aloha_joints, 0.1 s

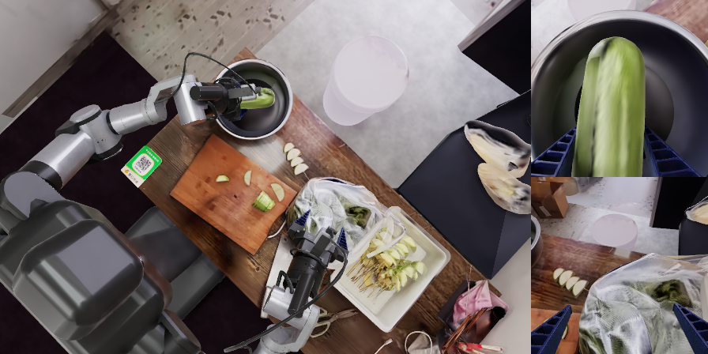R joints 0 -48 -13 -127 -51 60 -86, 441 -311 232, 79 23 -57, 28 -96 -1, 103. L joints -46 25 -22 -81 29 72 97, 550 119 114, 52 -21 -83, -60 -78 -18, 64. Camera 367 -153 1325, 4 4 -100, 70 -72 0
[-0.796, 0.435, -0.378, -1.416, 0.508, 1.258, 1.701, 0.62, 0.005, -0.834, -0.219, -2.219, -0.894, 1.055, -1.495, 1.00]

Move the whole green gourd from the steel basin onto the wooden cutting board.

[-0.733, 0.463, -0.392, -1.596, 0.534, 1.335, 1.704, 0.44, 0.005, -0.834, -0.219, -2.219, -0.894, 1.055, -1.495, 1.00]
